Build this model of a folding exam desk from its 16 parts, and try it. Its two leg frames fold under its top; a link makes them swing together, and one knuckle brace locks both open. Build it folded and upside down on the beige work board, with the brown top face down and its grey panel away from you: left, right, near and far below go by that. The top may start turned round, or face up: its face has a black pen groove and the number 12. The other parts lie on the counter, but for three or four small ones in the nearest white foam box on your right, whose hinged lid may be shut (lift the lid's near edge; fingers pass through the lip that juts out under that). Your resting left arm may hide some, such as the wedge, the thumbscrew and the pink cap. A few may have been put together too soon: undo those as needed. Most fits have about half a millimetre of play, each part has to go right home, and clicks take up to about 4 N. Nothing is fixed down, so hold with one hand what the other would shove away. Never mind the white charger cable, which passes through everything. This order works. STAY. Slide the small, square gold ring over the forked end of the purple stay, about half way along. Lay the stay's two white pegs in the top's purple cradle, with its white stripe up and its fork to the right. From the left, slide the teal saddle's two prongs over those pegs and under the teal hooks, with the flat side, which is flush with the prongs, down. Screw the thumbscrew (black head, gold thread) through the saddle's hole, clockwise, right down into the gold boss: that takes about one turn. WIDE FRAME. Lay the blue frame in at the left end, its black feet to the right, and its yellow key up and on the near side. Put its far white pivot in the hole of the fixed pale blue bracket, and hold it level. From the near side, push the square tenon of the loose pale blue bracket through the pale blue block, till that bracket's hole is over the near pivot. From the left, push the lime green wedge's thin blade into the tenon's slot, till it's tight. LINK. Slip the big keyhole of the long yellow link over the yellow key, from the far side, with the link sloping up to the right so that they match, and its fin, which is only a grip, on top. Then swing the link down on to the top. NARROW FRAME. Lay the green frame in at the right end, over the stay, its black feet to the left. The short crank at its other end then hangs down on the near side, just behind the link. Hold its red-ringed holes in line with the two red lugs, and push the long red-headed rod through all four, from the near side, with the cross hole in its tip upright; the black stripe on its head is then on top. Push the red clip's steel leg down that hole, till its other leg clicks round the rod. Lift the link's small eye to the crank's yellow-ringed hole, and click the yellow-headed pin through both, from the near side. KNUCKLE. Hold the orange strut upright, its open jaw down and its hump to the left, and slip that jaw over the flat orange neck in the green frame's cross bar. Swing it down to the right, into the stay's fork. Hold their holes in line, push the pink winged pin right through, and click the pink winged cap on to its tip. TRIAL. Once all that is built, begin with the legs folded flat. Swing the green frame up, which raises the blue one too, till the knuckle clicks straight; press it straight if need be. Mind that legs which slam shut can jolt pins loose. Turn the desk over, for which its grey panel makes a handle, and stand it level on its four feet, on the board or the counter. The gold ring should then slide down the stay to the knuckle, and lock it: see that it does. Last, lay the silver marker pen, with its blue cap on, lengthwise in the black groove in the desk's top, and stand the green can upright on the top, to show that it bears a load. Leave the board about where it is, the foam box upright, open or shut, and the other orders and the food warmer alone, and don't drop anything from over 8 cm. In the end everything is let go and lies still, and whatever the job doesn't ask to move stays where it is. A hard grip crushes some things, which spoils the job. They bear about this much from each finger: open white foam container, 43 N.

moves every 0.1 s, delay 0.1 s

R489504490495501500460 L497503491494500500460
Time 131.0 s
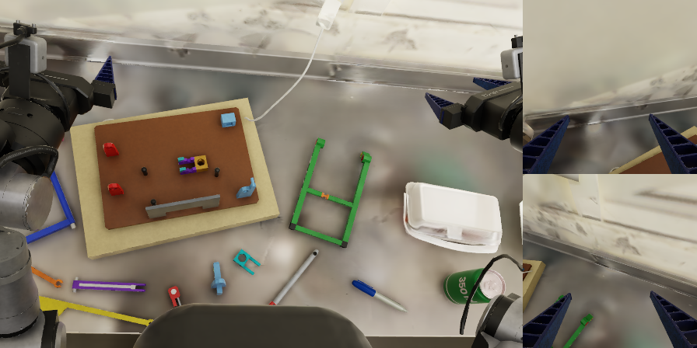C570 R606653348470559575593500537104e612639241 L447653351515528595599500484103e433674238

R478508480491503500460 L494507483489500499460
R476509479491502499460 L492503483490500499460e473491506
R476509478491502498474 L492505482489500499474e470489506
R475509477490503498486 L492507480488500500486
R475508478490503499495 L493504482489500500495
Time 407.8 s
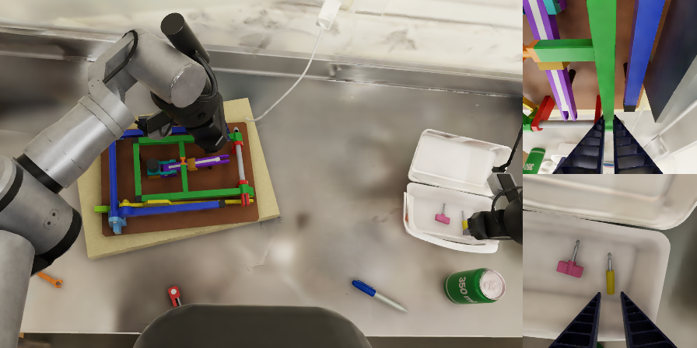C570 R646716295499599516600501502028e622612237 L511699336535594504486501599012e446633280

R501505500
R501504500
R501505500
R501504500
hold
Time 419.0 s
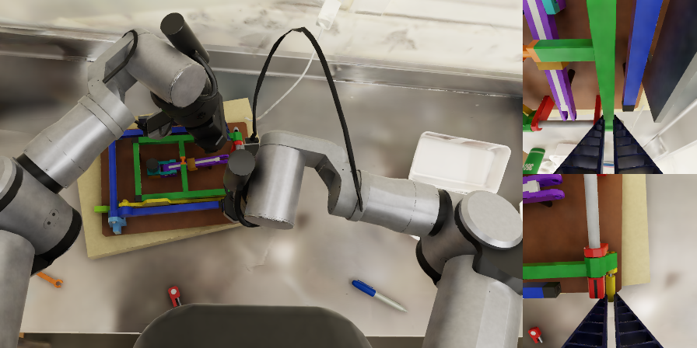C570 R523704300498599514599500514010e584627274 L510699336535594504486501599012e446633280

R499499509
R499499508
R500500500500500500490
R500500500 L501500498
L501500498
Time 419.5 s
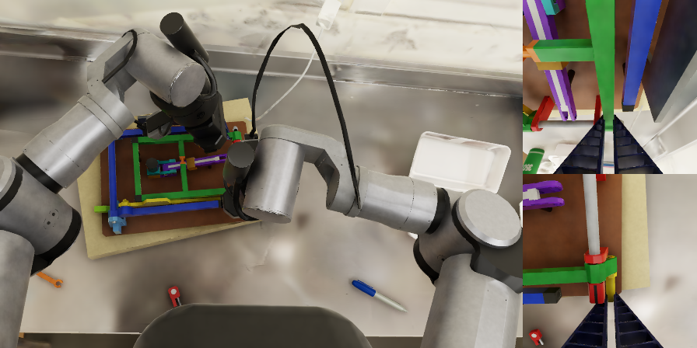C570 R523705300498599513599500514010e584627274 L510699336535594505486500599012e446633280

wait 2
R500500501500500500514 L501500500500500500514
R500500501500500500508 L500500500500500500509
R500500501500500500505 L500500501500500500506
L498500503
R500487498 L493487501
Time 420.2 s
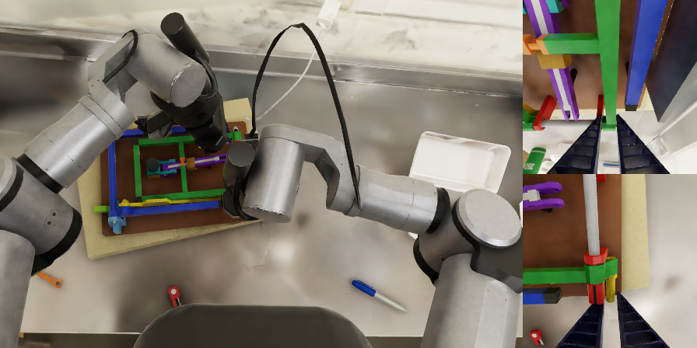C570 R523704300498599513599500514018e583626275 L510698336535594503486501599020e443632280

R500473496 L487473498
R491482488500498500500 L478478492502502501500
R482499479499496499500 L474489484502505502500
R478507473497495499500 L470497479501505502500
R479507474498495499500 L471496480501505502500
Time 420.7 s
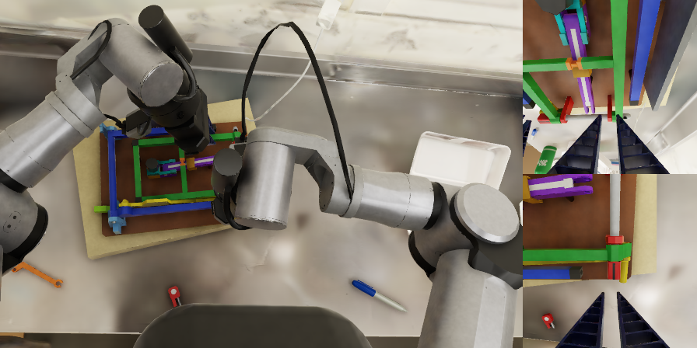C570 R515700292498599511598500519018e579625276 L498691328533594503492500600020e431632278

R479508474498495499500e479501506 L471496480501505502500
R478509473498495499500e477500506 L471496480502505502500
R488505484499497499500 L482498489501503501500
R488506484498497499500 L482498488501503501500
R482508479498496499500 L476497483501504502500
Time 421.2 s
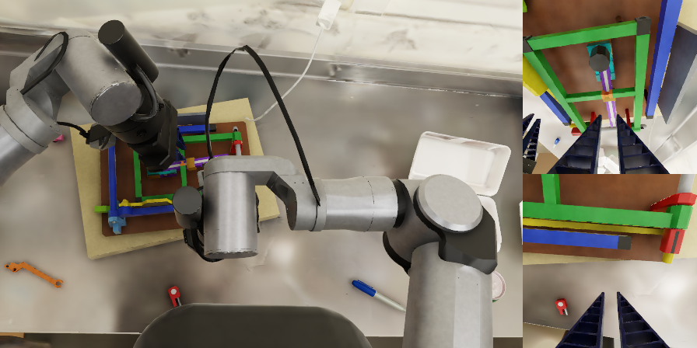C570 R506703282498600508597500525018e569627279 L486689320530595501500499600020e418633273

R478509474498495499500 L469497480501505502500
R489505485499497499500 L483498488501503501500
R489505485499498499500e484497502 L481498489501503501500
R483508480498497499500e477499501 L476497483501505502500
R478509474497495499500 L469497480501504502500
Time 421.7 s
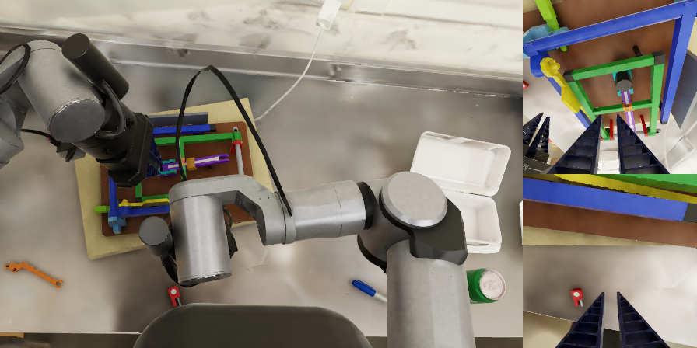C570 R496707272498600505595500532018e559629279 L474688311528596499509498600020e407632267

R488506485499498499500 L483498488
R488505485499497499500 L481501489501503501500
R483507480498496499500 L475501484501505502500
R479509474498495499500 L469502480501504503500
R488506485 L483501488
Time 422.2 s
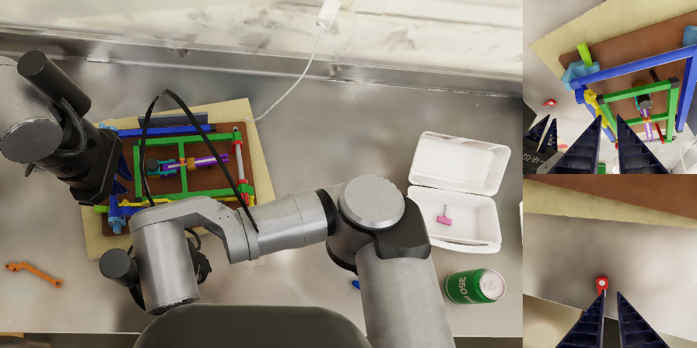C570 R487710262499600502592500538018e550631278 L462688302525597498516498599020e397629259

R497502496e494494501 L483504489500503501500
Re499491503 L476507484501505501500
R502501501 L470509480501504502500
R502501500 L483505488
R502500500 L483507489500503501500
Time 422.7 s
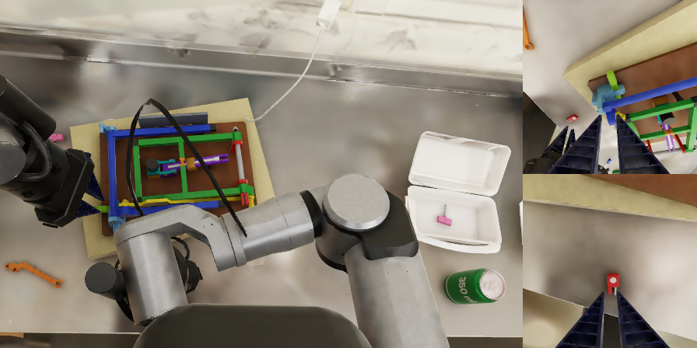C570 R486710262499600502592500539018e547630278 L452691295523597496523498597020e389626250

L477512485501505501500
L471515481500504502500
L484509489
L484509490500503501500
L478513485501505501500
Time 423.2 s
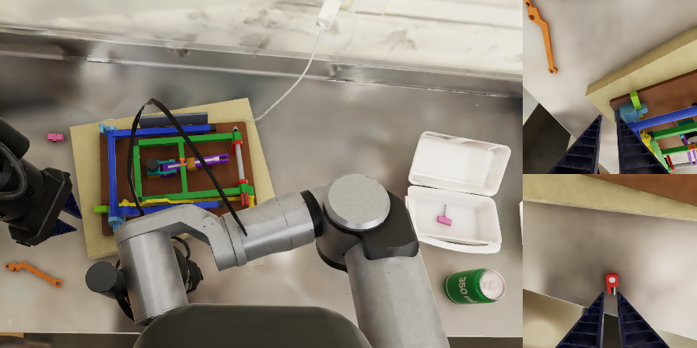C570 R486710262499600502592500538018e547630278 L442697287521598495531498595020e384623242

Re499493502 L472517481500504502500
Re498492502 L483510489
L483510489500503502500
L478513485501505502500
L474516482500504502500
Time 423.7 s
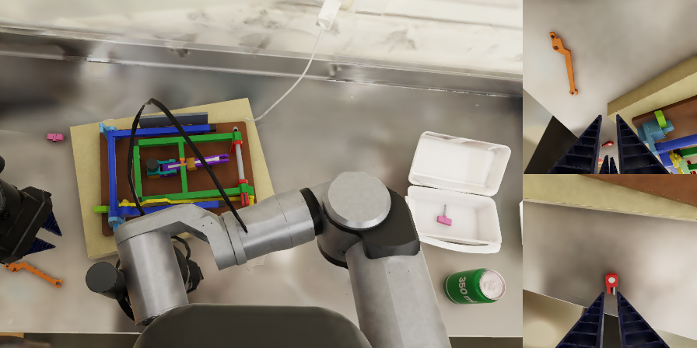C570 R487710262499600502592500538018e546628279 L432703280519598493538499593020e381620235

L482510489
L486508492500502501500
L485508493501503501500
L485508492
L488506494500501501500
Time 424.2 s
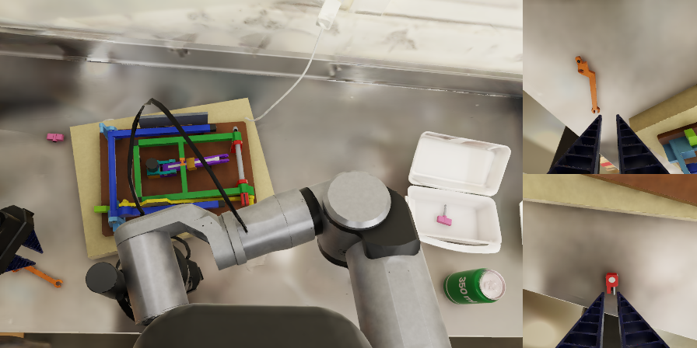C570 R486710262499600502592500538018e546628279 L424708274517598492543500590020e379616229

L490505495
L491504497501501501500
Re498494501 L492503497
Re498493502 L493503498501501501500
L493503498500502501500
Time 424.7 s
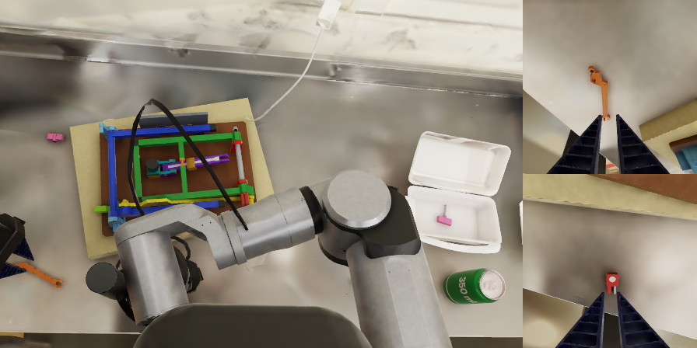C570 R486710262499600502592500538018e546627279 L421710272517598492545500589020e378614228

L492503498
L494503499
L496501500
L497501501
L497501502
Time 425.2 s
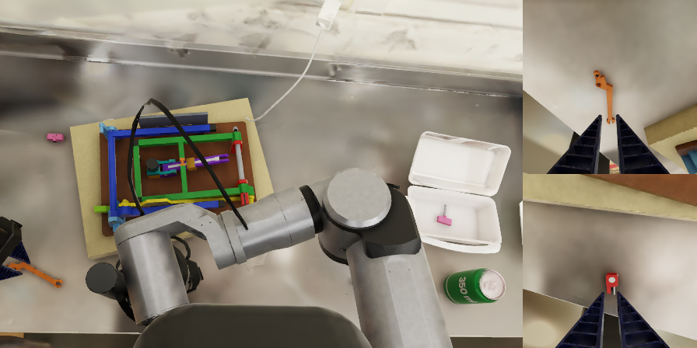C570 R486710262499600502592500538018e546626279 L420710271516598491546500589020e378613227

L498500502
L498500502
hold
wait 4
R501508500499500500515 L501507500
R502513499499500500515 L502513499
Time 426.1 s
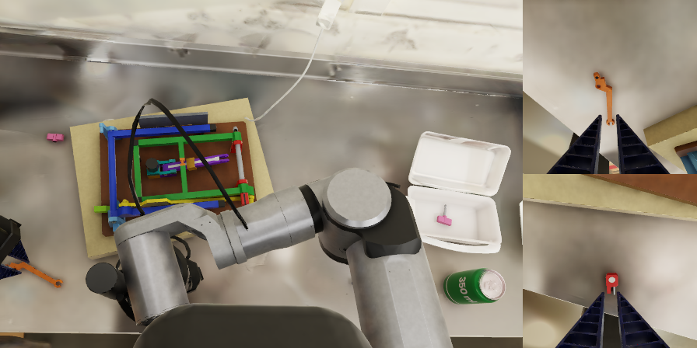C570 R486711261499600501592500538024e546627279 L419711272515598492546500589020e378614227

R503514500500500499509 L504513498
R501509500 L502508500
R500508500 L502507500
R499508500 L502507500
R499508500 L503507499
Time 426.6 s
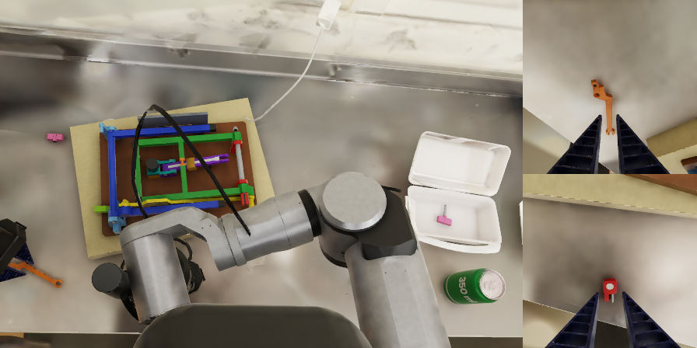C570 R487716261500600501592500538032e546629279 L420716272516598492546500589020e379618227

R499508500 L502507499
R500506500 L502505499
R500505500 L502504499
R499504500 L502504500
R499503500 L501503500
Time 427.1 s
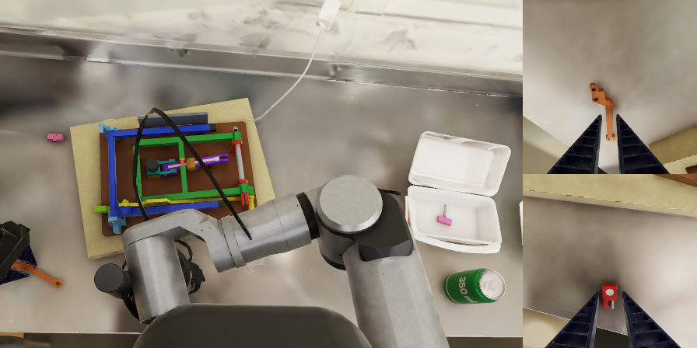C570 R487719261500600501592499538032e546630278 L420719271516598492546500589020e379620227

hold
hold
hold
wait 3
R500500500500500501467 L501500500500500500479
R500500500500500501467 L501500500500500500479
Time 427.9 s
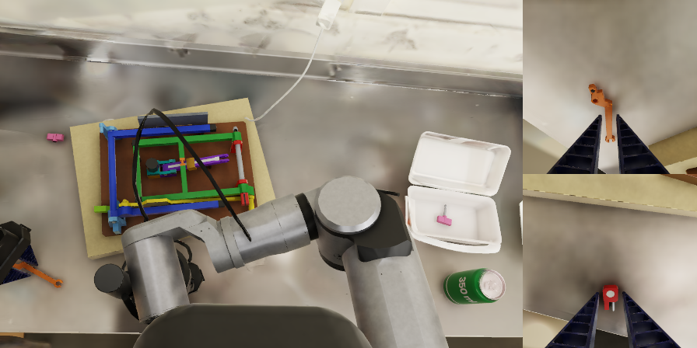C570 R487719261499600501592500538018e546631278 L420719272516598492545500589008e379621227

R501500500500500500481 L500500500500500500491
R500500500500500500482 L500500500500500500492
R500500500500500500482 L500500500500500500492
R500500500500500500482 L500500500500500500493
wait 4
Le501512493
Le503526486
Le503522488
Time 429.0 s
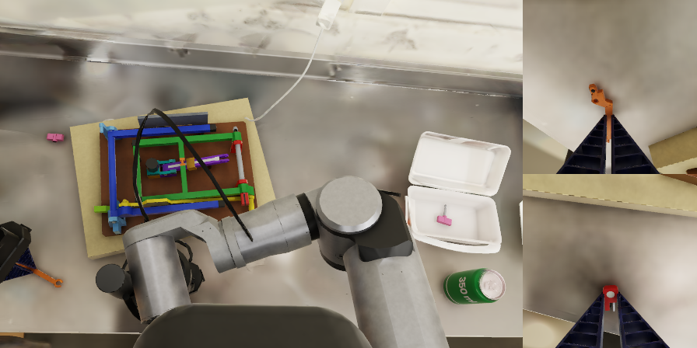C570 R487719261499600501592500538018e546631278 L421719272516598492546500589007e380624226

hold
L499500498
L498500498
hold
hold
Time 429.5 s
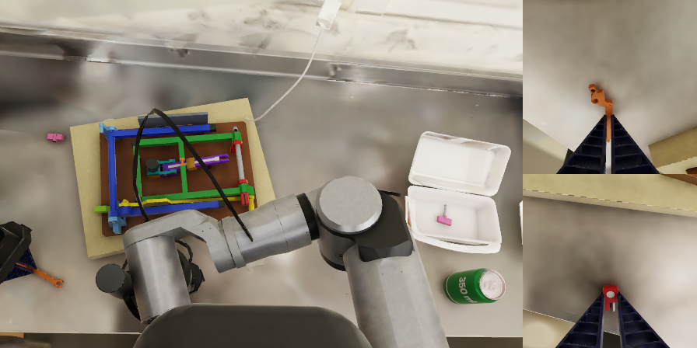C570 R487719261499600501592500538018e546631278 L421719272516598492546500589007e380627224

hold
hold
hold
hold
hold
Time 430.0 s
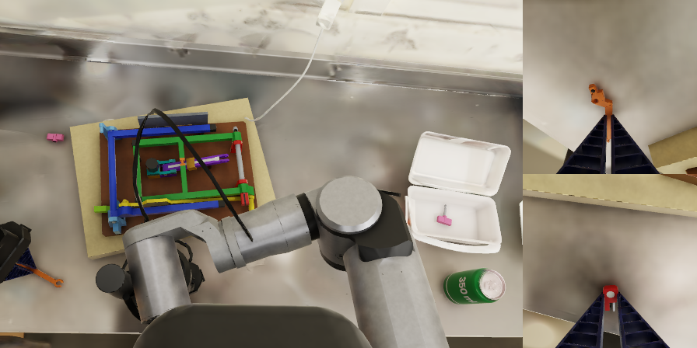C570 R488719261499600501593500538018e548630278 L421718271516598492545500589007e380627224

R505489501500502500490 L500486500
R509478501500504500490 L500472500
R516483504500508500490 L508470509501497497493
R522495505500511501490 L518475516500493494493
R525500504499512500490 L520478518500492493493
R524500503499511500490 L520478520500492492493
